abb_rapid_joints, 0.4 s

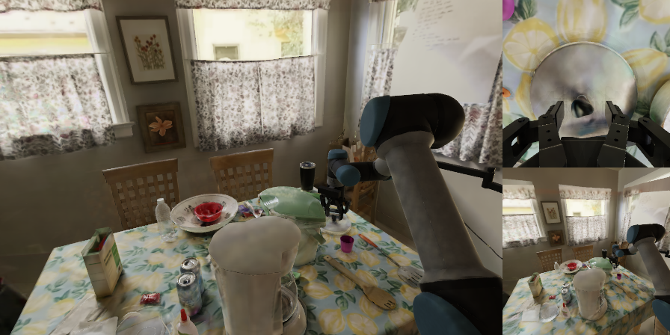R joints -228 -40 80 -131 -90 221, 586 -449 56, 0 0 -100, 100 3 0, 50. Camera 156 522 693, 64 -68 -36, -74 -67 -6
MoveAbsJ [-227.9,-39.5,80.1,-130.5,-90.0,220.6], vmax, fine, tool0;
g_MoveTo 49.8;

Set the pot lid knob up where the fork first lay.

MoveAbsJ [-227.9,-38.9,80.4,-131.3,-90.0,220.6], vmax, fine, tool0;
g_MoveTo 50.0;
